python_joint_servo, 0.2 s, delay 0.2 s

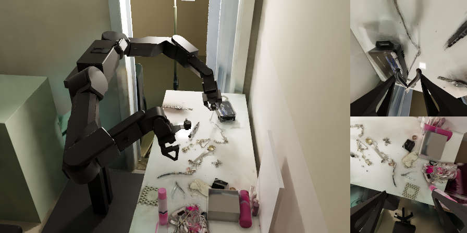R joints -32 69 29 -125 -70 -28 87, 358 -338 237, 32 9 -94, 25 -97 0, 99. L joints 76 -33 -97 71 53 -36 -73, 530 228 89, 19 27 -94, -97 -8 -21, 54. Camera 455 -1309 1062, -8 82 -56, 100 9 0
right.servo_j([-0.562, 1.199, 0.505, -2.174, -1.224, -0.491, 1.511])
right.gripper.move(0.099)
left.servo_j([1.322, -0.568, -1.686, 1.237, 0.917, -0.632, -1.266])
left.gripper.move(0.054)

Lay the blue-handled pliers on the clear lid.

left.servo_j([1.392, -0.562, -1.757, 1.132, 0.757, -0.975, -1.005])
left.gripper.move(0.012)
